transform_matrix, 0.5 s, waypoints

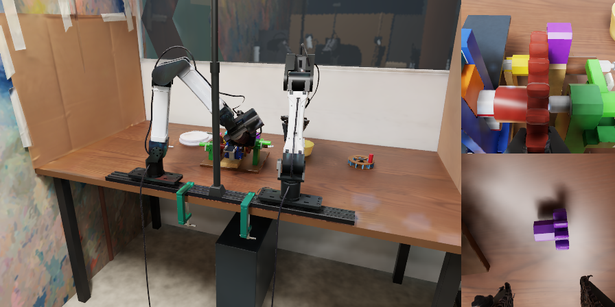R 326 -187 129, -19 10 -98, -16 -98 -7, 36. L 268 -19 124, 89 4 -45, 5 -100 0, 11. Camera -982 -405 575, 88 32 -36, 34 -94 0
right matrix: 0.970 -0.160 -0.185 0.326 -0.143 -0.984 0.101 -0.187 -0.199 -0.072 -0.977 0.129; gripper: 0.036
left matrix: 0.454 0.047 0.890 0.268 0.024 -0.999 0.041 -0.019 0.891 0.003 -0.455 0.124; gripper: 0.011

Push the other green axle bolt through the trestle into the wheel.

right matrix: 0.976 -0.062 -0.207 0.317 -0.061 -0.998 0.011 -0.197 -0.208 0.002 -0.978 0.104; gripper: 0.037
left matrix: 0.454 0.047 0.890 0.268 0.024 -0.999 0.041 -0.019 0.890 0.003 -0.455 0.124; gripper: 0.000
